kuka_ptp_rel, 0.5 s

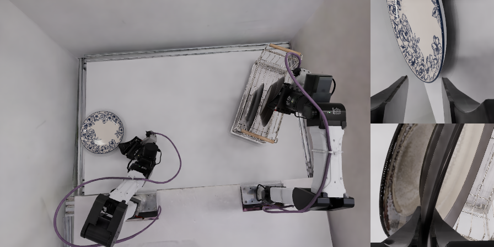R joints -6 96 103 -67 -12 13, 378 -296 282, 50 15 -86, -20 -94 -28, 6. L joints -26 86 21 12 -54 35, 273 345 72, 65 59 -49, -28 -41 -87, 32. Camera 194 55 1031, 17 -1 -98, -7 -100 0

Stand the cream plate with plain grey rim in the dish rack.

R: PTP_REL {A1 0.12, A2 -0.06, A3 0.00, A4 0.00, A5 0.11, A6 -0.04}
R: GRIP(0.0)
L: PTP_REL {A1 -0.22, A2 0.20, A3 0.21, A4 -0.72, A5 -0.38, A6 -0.16}
L: GRIP(31.4)
